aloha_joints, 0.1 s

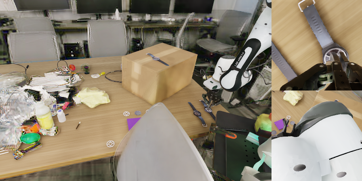R joints -77 49 8 -125 -45 174 -120, 231 -425 25, 0 0 -100, -100 -8 0, 5. Camera 309 544 700, 35 -76 -55, -90 -43 3
[-1.351, 0.847, 0.140, -2.188, -0.792, 3.034, -2.088, 0.06]

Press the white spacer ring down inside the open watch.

[-1.336, 0.879, 0.126, -2.163, -0.794, 3.045, -2.082, 0.06]
